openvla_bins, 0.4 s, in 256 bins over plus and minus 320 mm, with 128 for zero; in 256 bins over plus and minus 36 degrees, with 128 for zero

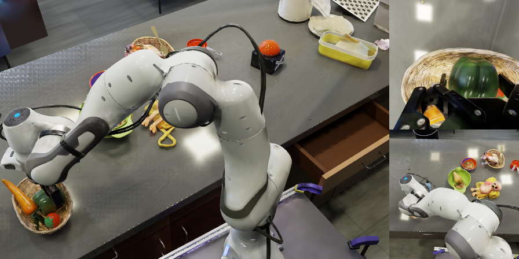R -429 208 1265, 1 70 72, 66 53 -53, 88. Camera 1118, 0 -68 -73

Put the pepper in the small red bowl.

128 128 128 129 128 129 254
